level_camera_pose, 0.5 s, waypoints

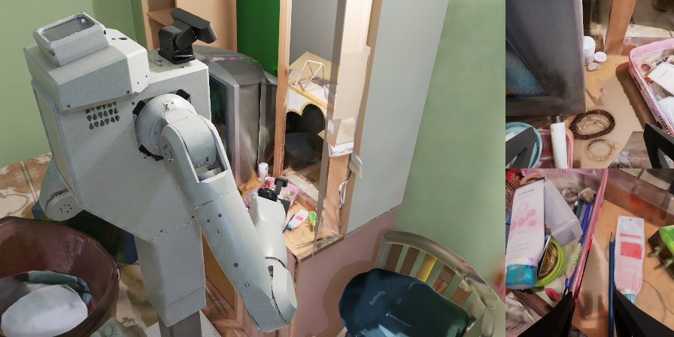R 96 1070 1296, 26 72 64, 92 2 -39, 33. L -124 980 1498, 65 61 45, 58 -1 -81, 89. Camera 1155, 0 56 83, 100 0 0
R524768574526572564592502461033 L469745625565561545558499419089

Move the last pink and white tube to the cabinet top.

R511761588516567572598499479063
